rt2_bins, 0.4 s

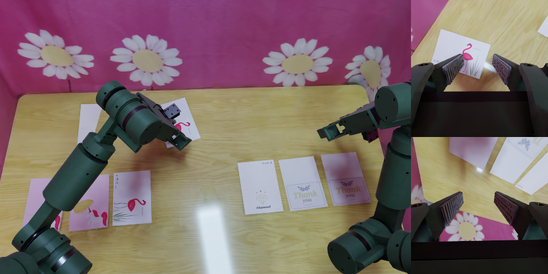R 472 -316 112, 34 15 -93, -41 91 0, 61. L 532 59 41, 25 -31 -92, -85 -53 -5, 59. Camera 54 36 929, 46 -4 -89, -10 -100 0

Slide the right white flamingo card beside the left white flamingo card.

0 128 128 128 128 128 128 74 165 127 125 125 135 144 76
